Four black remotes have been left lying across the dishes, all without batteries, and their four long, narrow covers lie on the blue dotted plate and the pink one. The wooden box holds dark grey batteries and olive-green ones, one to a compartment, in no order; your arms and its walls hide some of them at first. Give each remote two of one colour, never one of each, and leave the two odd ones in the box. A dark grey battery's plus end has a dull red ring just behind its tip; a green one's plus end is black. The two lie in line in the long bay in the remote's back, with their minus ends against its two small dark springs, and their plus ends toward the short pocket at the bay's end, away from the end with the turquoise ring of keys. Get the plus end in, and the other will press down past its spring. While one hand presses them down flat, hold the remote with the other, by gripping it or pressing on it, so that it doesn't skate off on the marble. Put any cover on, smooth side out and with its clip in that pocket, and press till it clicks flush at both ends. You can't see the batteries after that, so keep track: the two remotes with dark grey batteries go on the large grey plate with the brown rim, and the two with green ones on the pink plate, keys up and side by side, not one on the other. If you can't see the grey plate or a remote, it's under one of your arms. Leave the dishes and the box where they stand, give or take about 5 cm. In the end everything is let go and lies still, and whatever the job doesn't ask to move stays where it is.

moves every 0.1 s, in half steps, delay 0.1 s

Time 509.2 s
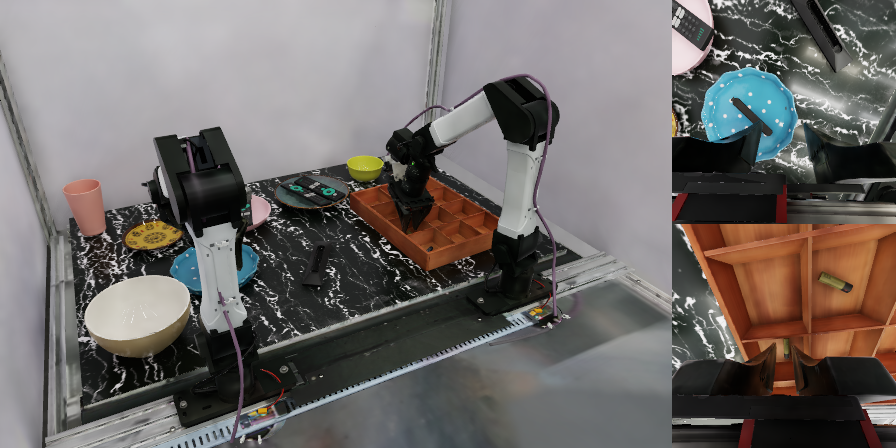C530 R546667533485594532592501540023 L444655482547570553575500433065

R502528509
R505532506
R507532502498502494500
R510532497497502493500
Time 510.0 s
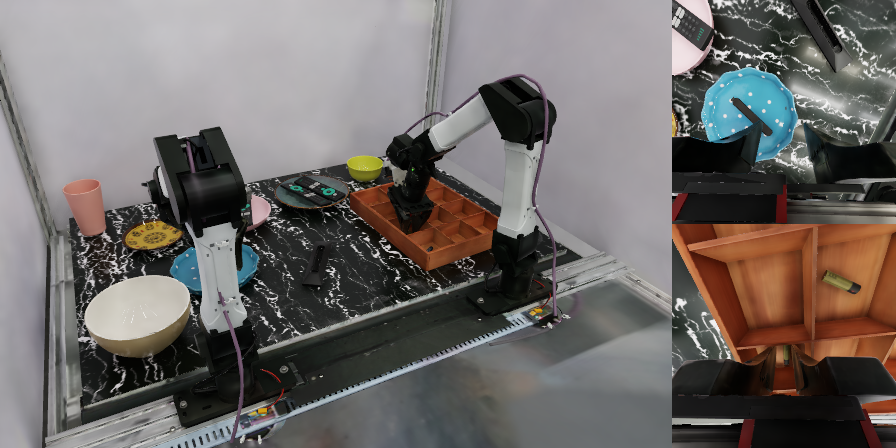C530 R546671533486594532592501540023 L444655482547570553575500433065

R507516502
R507516502
R507514502
R505512503
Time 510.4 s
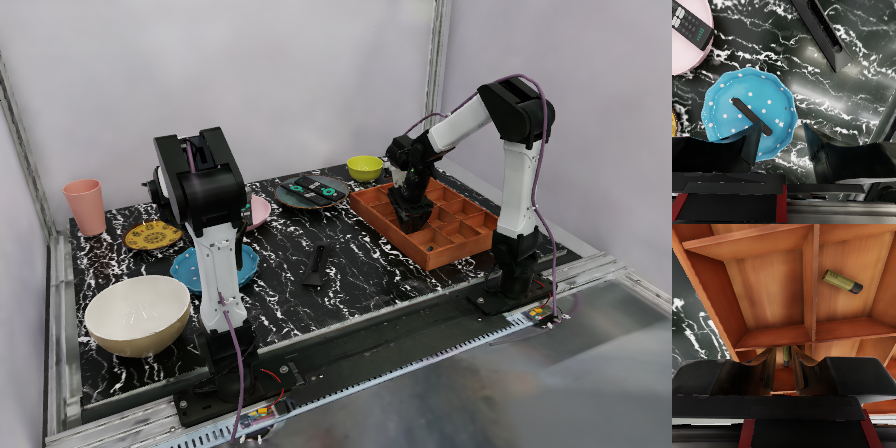C530 R546671533486594531592500540023 L444655482547570553575500433065

R507512502
R506510501
R504510499
R504512499
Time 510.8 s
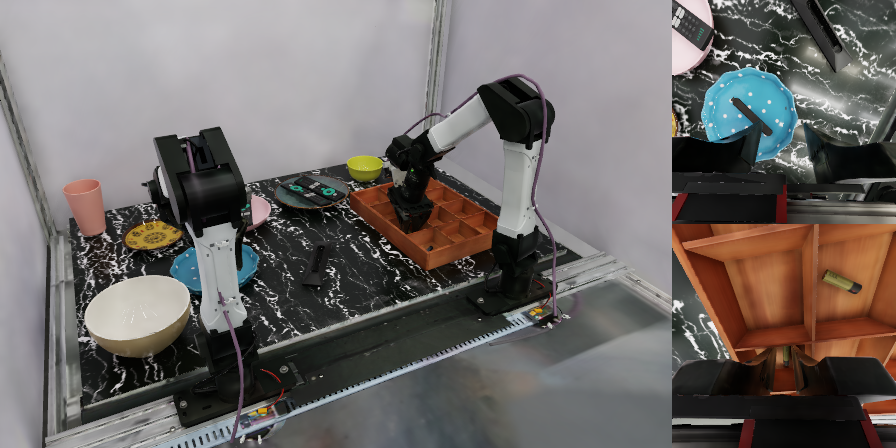C530 R546671534486594532592500539023 L444655482547570553575500433065

R506510498
R504510499
R506510498
R506510498
R506512498
R502506499499500498500
R500502500
R500502500500500500477
R500502500500500500477
R499502498498500501486
R497502497498500501491
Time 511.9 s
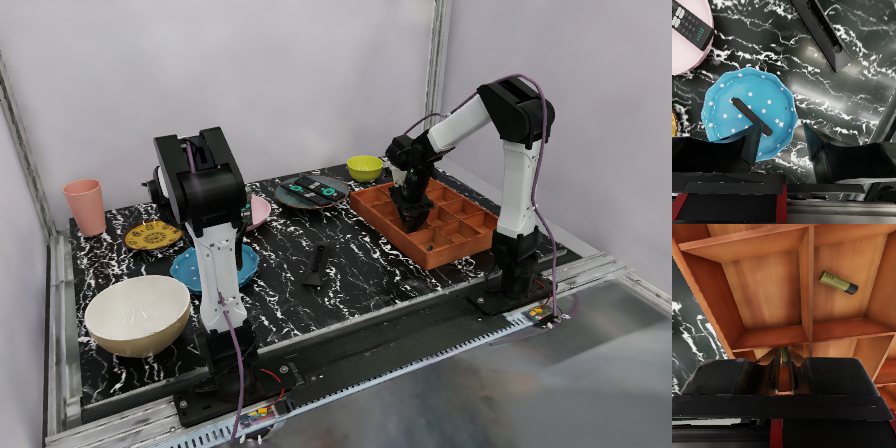C530 R547671534487594533592499539009 L444655482547570553575500433065

R497502497498500501491
R497502497498500501491
R496488498
R494474499
R494444502
R493416503
R491396505
R493386501
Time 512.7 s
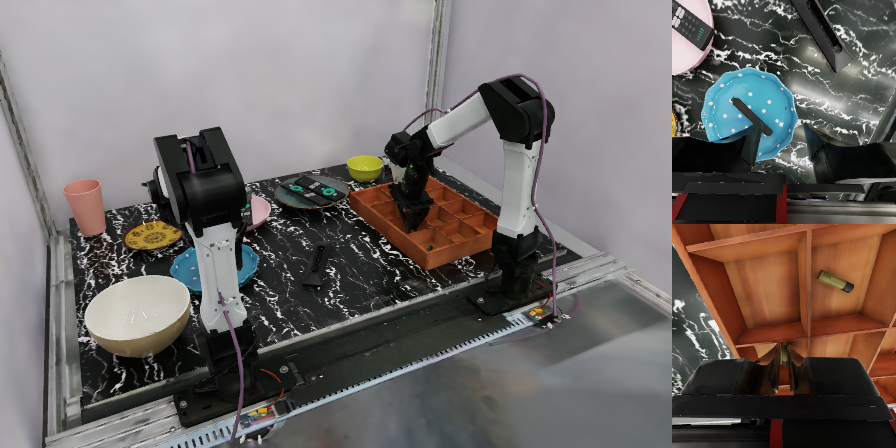C530 R546666535488594531592498539009 L444655482547570553575500433065

R481378482507506505491
R465372469511512504491
R442398457517520505491
R427428448519522505491
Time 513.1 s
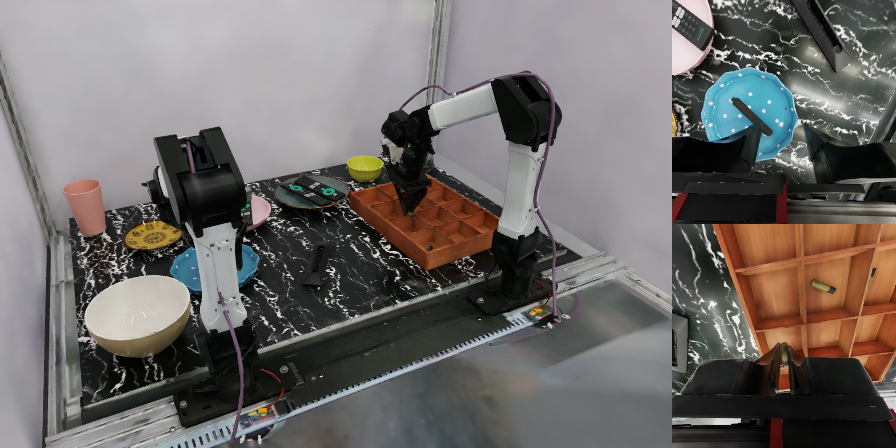C530 R541653533488593535593498537009 L444655482547570553575500433065

R427454446518526503491
R455464467514526504491
R450464476518528506491
R443470477518530506491
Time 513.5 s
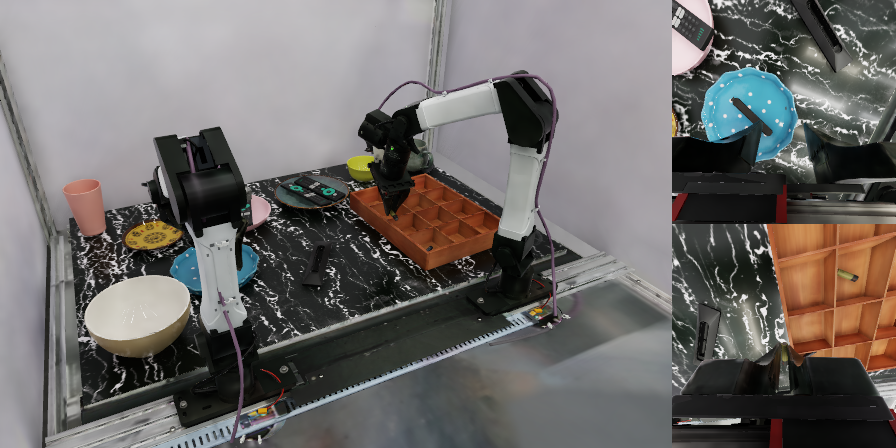C530 R531650525490590541595497531009 L444655482547570553575500433065

R427474467521530504491
R440474474517522505491
R444472476518526506491
R445468477521528506491
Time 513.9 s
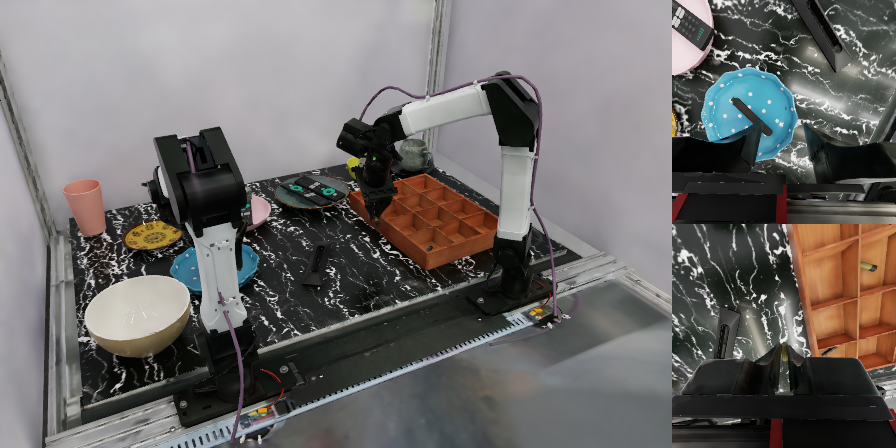C530 R521651519493588547597495523009 L444655482547570553575500433065

R430466471523530507491
R443470471519522505491
R450472473518524503491
R453470477521528504491
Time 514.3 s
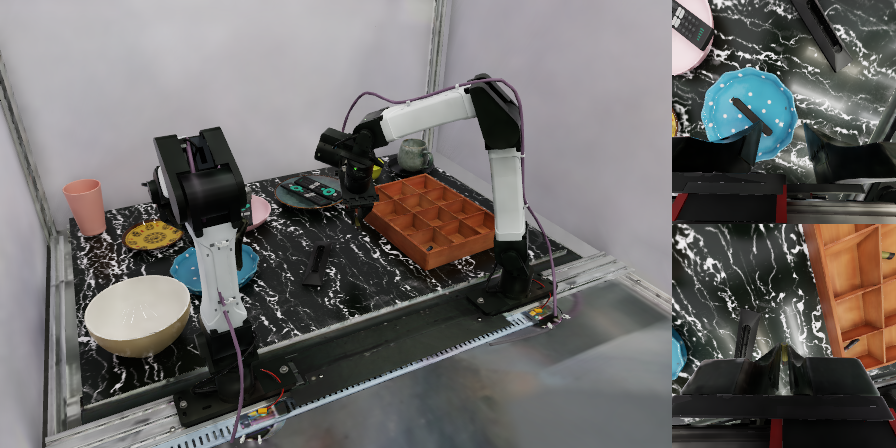C530 R510651514496584554599495515009 L444655482547570553575500433065

R436466469524528504491
R450470471518520503491
R456474468520522502491
R459472474520526502491
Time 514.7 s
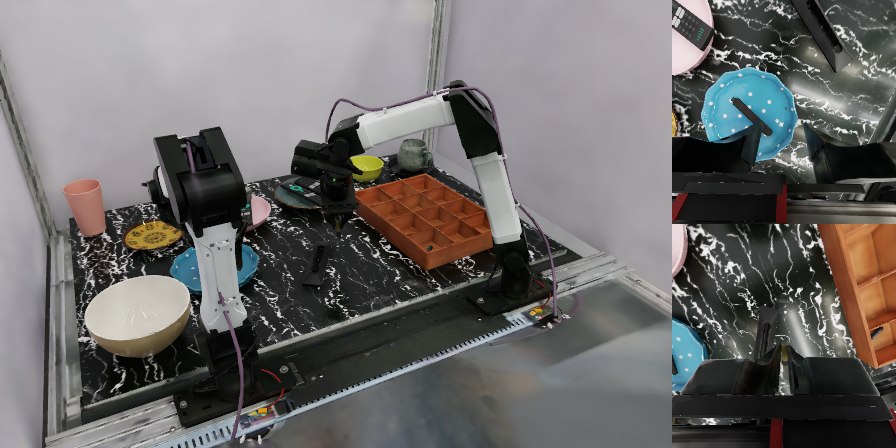C530 R499651509499581559600497507009 L444655482547570553575500433065

R444472469525528503491
R459474472520520502491
R485498479520518499491
R508510494519520498491
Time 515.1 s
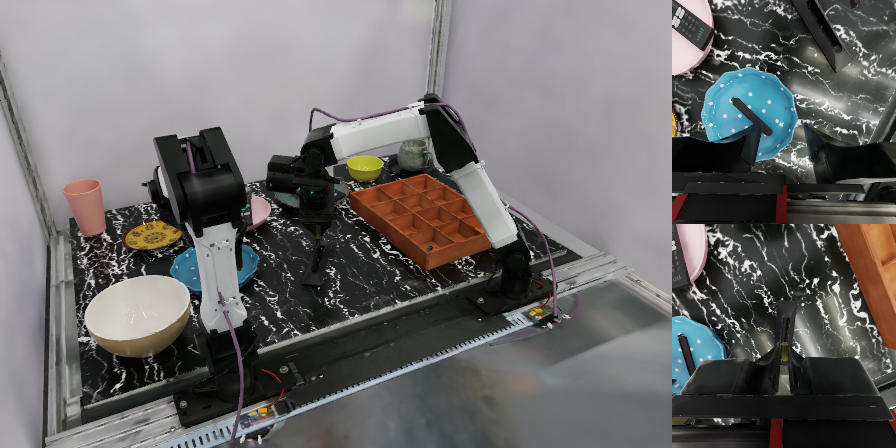C530 R489653503503577564600498498009 L444655482547570553575500433065

R504516502520520499491
R500520503520518499491
R495508497517512502491
R495494497515506503491
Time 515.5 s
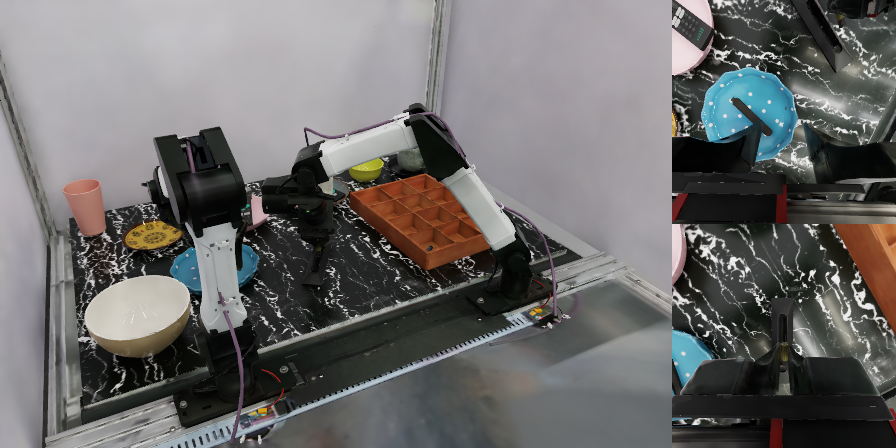C530 R490662504511573567599496489009 L444655482547570553575500433065

R497484500514504504491
R498484504511502504491
R500490503511502504491
R501492502510500502491
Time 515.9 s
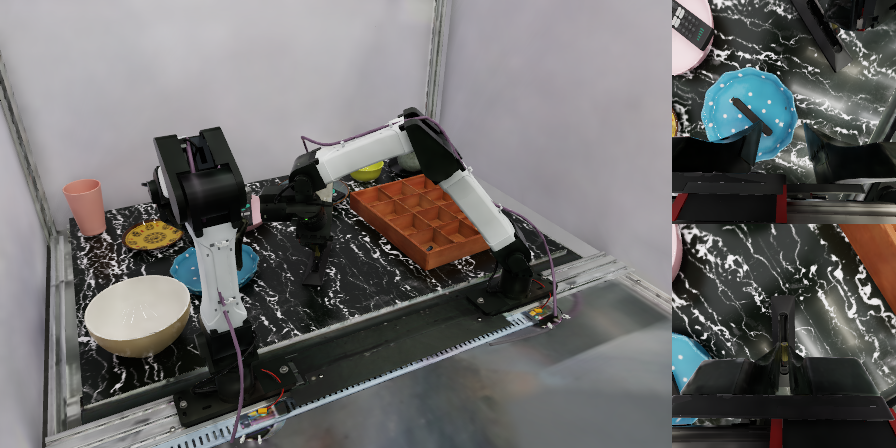C530 R489662504510572568599499487009 L444655482547570553575500433065

R506498501510500500491
R506500501509500498491
R506498501509500498491
R506496501509500498491
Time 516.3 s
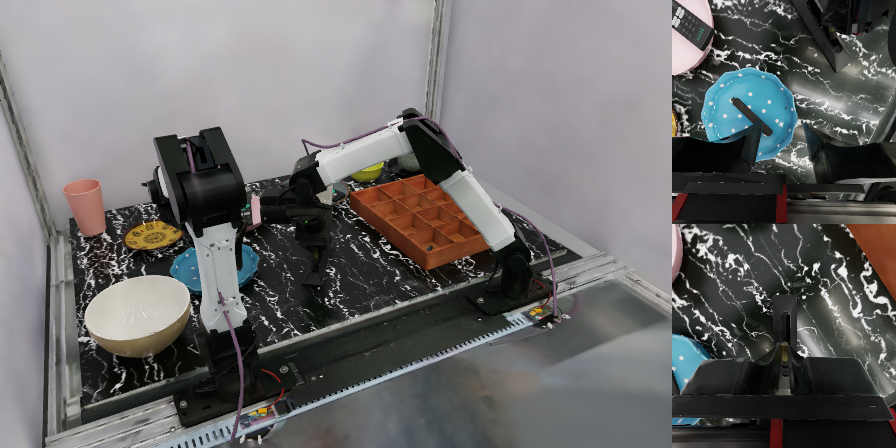C530 R488664504509572568599500487009 L444655482547570553575500433065

R508490501509500498491
R508486501509500498491
R508486501507498497491
R510484500507498497491
